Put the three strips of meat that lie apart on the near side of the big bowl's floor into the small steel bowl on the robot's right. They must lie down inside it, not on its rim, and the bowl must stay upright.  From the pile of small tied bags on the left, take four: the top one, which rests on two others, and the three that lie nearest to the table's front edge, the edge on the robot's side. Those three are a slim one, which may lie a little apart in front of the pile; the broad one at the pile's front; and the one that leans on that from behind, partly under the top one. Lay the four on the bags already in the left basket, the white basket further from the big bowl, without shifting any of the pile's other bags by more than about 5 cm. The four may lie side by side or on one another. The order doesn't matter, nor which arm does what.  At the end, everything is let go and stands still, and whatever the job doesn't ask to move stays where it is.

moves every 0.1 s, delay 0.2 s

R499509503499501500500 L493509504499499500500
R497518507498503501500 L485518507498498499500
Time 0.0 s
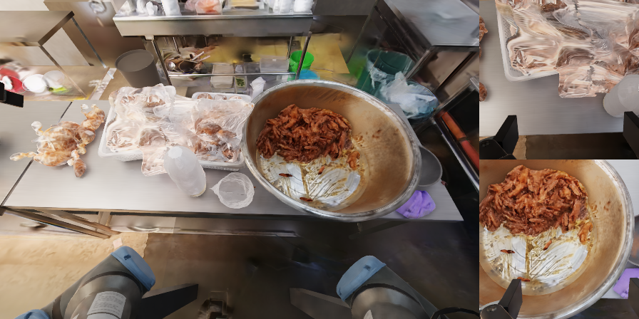C559 R611561309500587549600501499087 L392560316500587550600502496087

R494535514496505502494 L471536514495496499500
R493545518494507502494 L462546518494495499500
R491557521493508502490 L455556522493494499500
R491560523492509502495 L454557523493493498500
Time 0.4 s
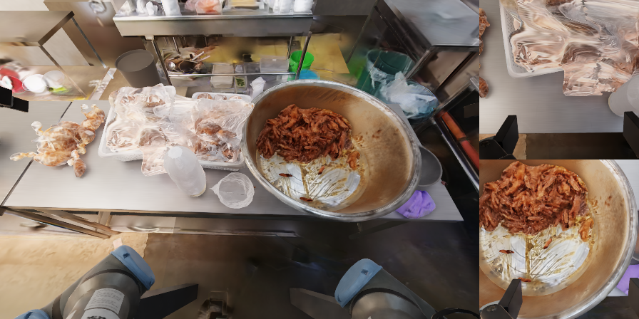C559 R610571313501589546600502494082 L384570320499589545600501500087

R490563524492510503491 L453559523492493498500
R490563524492510503495 L453559523492493498500
R489563523493510503490 L453559523492493498500
R490563524493509502495 L452559523492493498500
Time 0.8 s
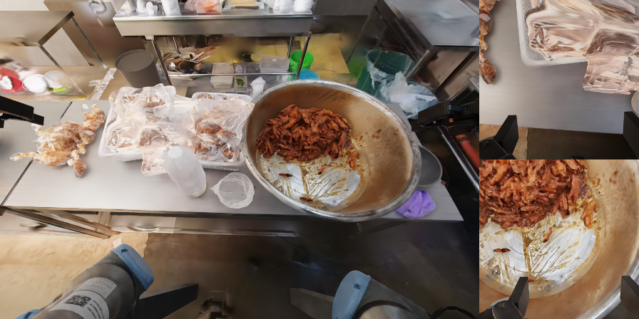C559 R606596323503594535598504480072 L365594330497593535600499509087

R490563524492509502491 L452559523492493498500
R490563524492509502495 L452558523493493498500
R489562523492510503491 L453558523493493498500
R489563523492510503494 L453558523493494498500
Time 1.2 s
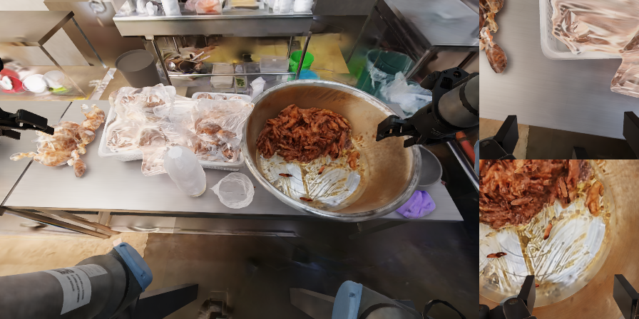C559 R602619332504597526595504468063 L347616338497597526598498518087

R490563523492509503491 L452558523492494499500
R490562525493509502495 L452558523492493499500
R490561525493509502491 L452559523492493499500
R490561525492510502495 L453559523493493498500
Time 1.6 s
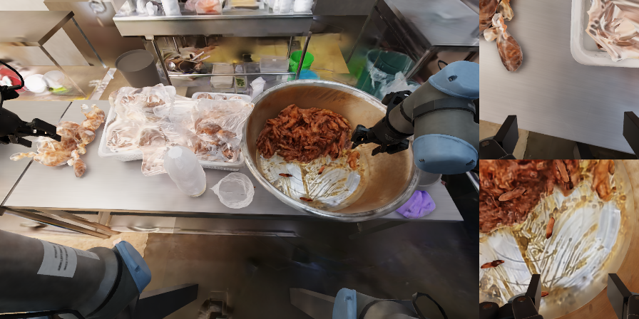C559 R599639339503599517591504458054 L332634345497598517597498525087

R490562524492510503490 L452559523493493498500
R490562525493510503495 L452558523493493498500
R491563522493509503490 L454560522492493498500
R491563521493509502495 L457562521492493498500
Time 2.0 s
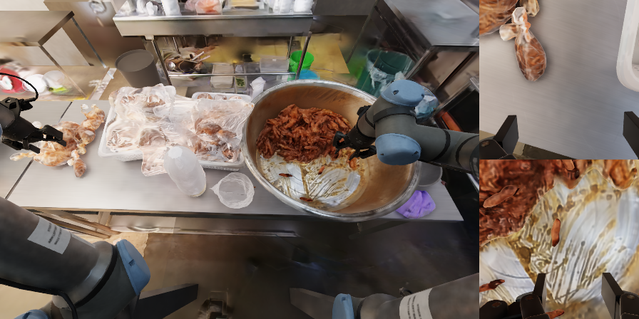C559 R596662348502600506584502446044 L315655354498600508594499534087

R494560514495506501500 L468564516494495499500
R495555510498503500500 L477565511497497499500
R498540504 L489552505
R499529502 L494539502
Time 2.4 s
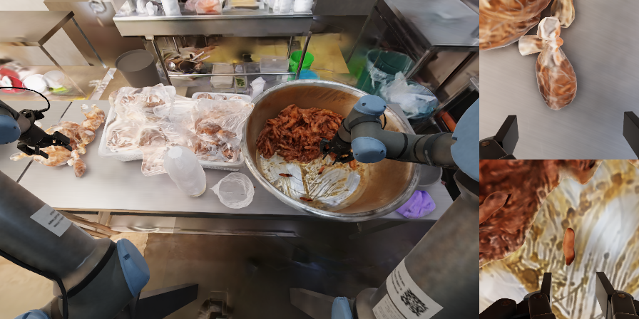C559 R593684354500600500579500439039 L303678360500600500592500539087

R500514501 L499519500
R500507500 L500509500
hold
hold
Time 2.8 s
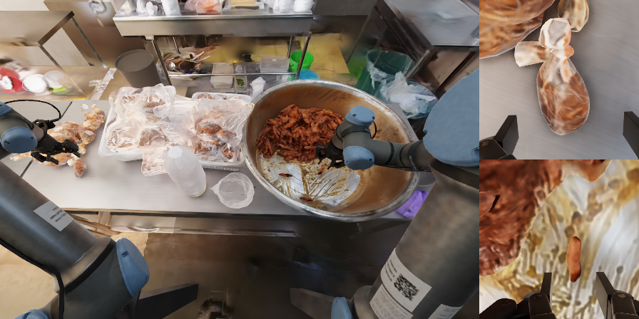C559 R593691354500600500579500439039 L301688361500600500592500540087

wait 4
R502510500 L499510499500499500500
R504520500 L497520498500497500500
R504523500500499500500 L497530498500497500500
R503518500 L497532499500497500500
R502514501 L499527500
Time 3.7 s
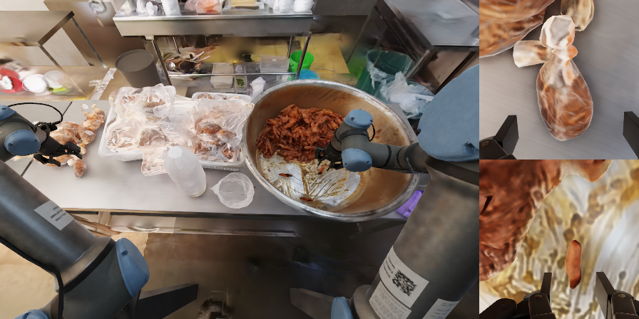C559 R594697354500600500580500440039 L300694360500600500590499543087

R502512501 L499521500
R501511501 L499516500
R501510501 L500516500
R500507501500500500461 L499510501500500500460
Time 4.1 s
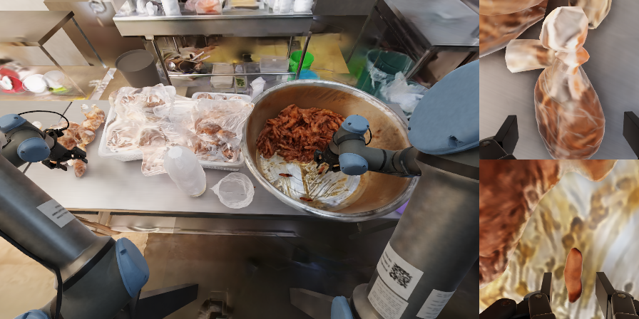C559 R594702354500600500580500440039 L300703360501600500590499544087

R500503501500500500461 L499505501500500500460
R500501501500500500461 L499500501500500500460
R501500501500500500476 L500500500500500500460
R501500501500500500492 L501500500500500500460
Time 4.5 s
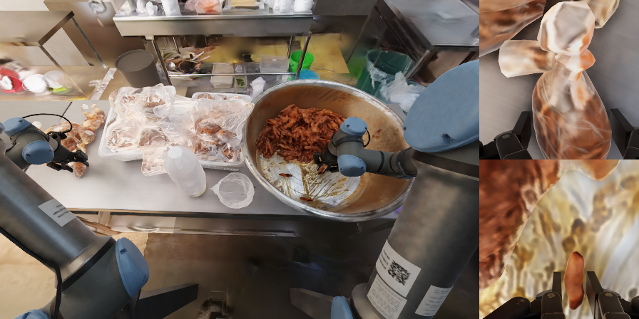C559 R594704354500600500580500440008 L300705360500600500590500544054

R500499500500500500492 L501500500500500500460
R500500500500500500492 L501500500500500500460
R500487500 L501491500500500500460
R500475500 L501481500
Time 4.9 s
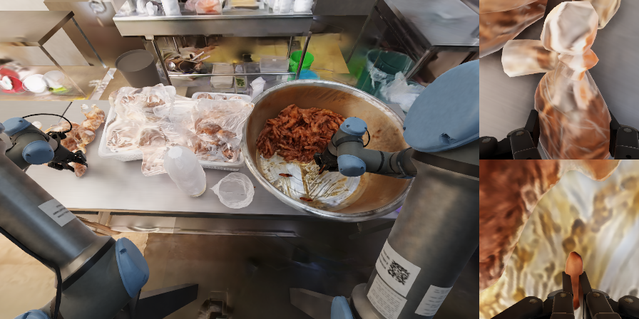C559 R594703354500600500580500440008 L300705360500600500590500544053

R503454501 L500465500
R506444500 L500455501
R518435502500504500492 L503448502
R527436503500509500492 L505447503
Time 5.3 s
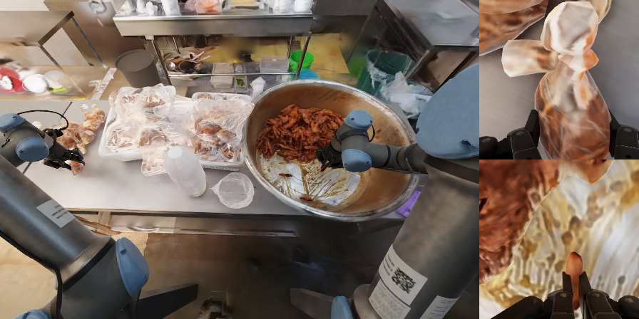C559 R596687354500600499580500440008 L300694360501600500590499544053

R543440505501516500492 L510450505500507501490
R552445505501519500492 L513454505500514501490
R561450506501521500492 L518458507500525501490
R562451507500520500492 L520459507500531500490
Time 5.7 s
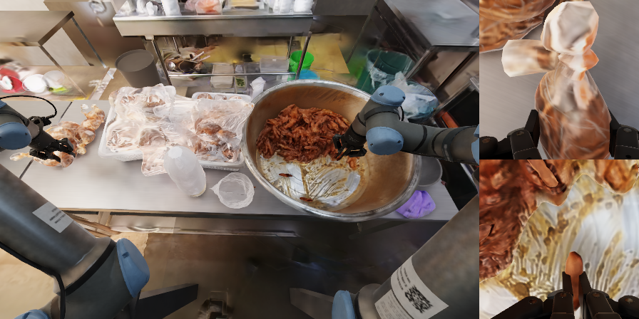C559 R609669355500600500569500428008 L304679361500600500593500537053

R563454507500520500492 L524460508500536500490
R563454507500521500492 L527461509500536500490
R567462507500521500492 L530463511501536500490
R571467507500522500492 L532466511501536500490
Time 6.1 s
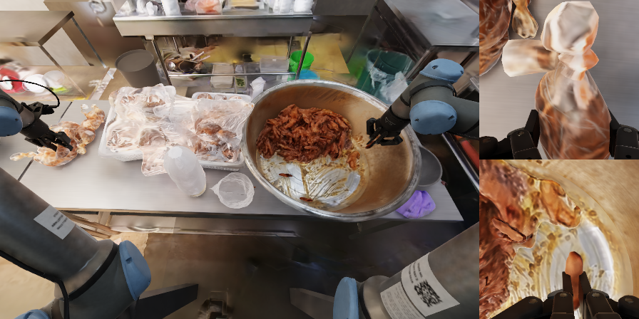C559 R631652358500600500548500412008 L312665364500600499600500496053

R575480507500521500492 L533470511501536500490
R576488507500521500492 L535473511500536501490
R577496508500521500492 L537478512500536501490
R577499508500521500492 L539481512500536501490
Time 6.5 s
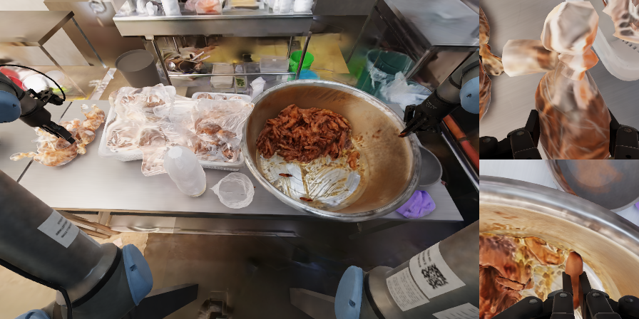C559 R658642361500600500523500403008 L324654368501600500588499452053

R576508507500522500492 L541486513500536500490
R575514507500523500492 L543489514500536500490
R558538505500516500492 L544492514500536500490
R541557504500509500492 L545493514501536500490
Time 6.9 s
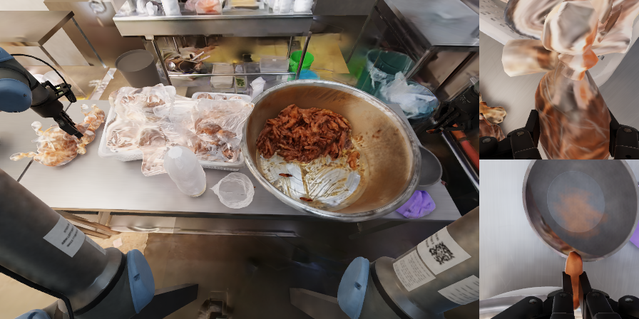C559 R689646364500600500492500400008 L341649373500600499553499415053

R518570501 L538498512501532500490
R508569500 L532502511501528500490
R500553499 L518509507500516500490
R499540499 L510516503500507500490
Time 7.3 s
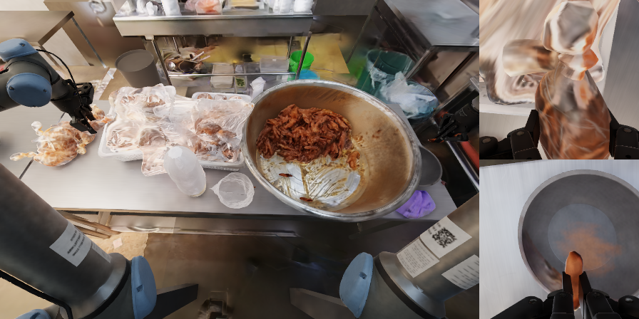C559 R697668365500600500487500401008 L354649377500600500517500401053

R499518499 L502512501
R499509499 L502505500
hold
hold
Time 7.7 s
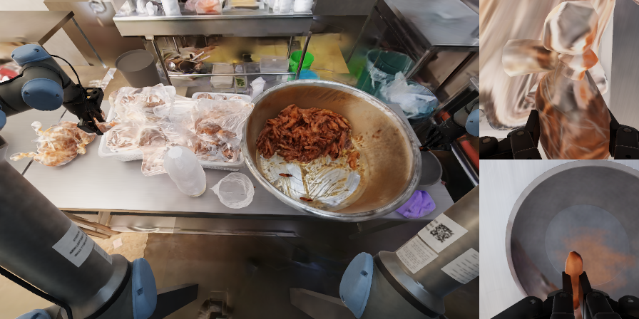C559 R697676365500600500487500401008 L355653377500600500514500401053

hold
R500512499 L500506501
R500524500 L500513501
R500540500 L500523501
R500547499 L500527500
R500547499 L500525500
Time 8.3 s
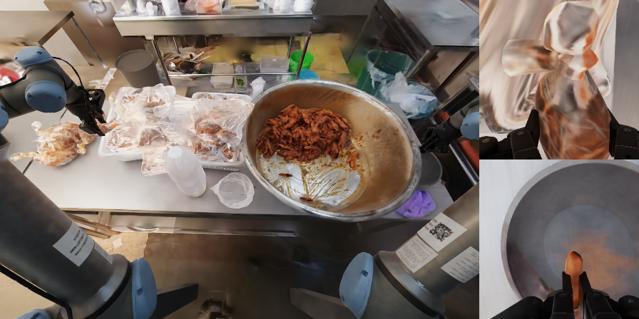C559 R697685365500600500487500401008 L355658378500600500514500401053

R500541499 L500521500
R500529500 L500517500
R500521500 L500516500
R501515501 L500514499
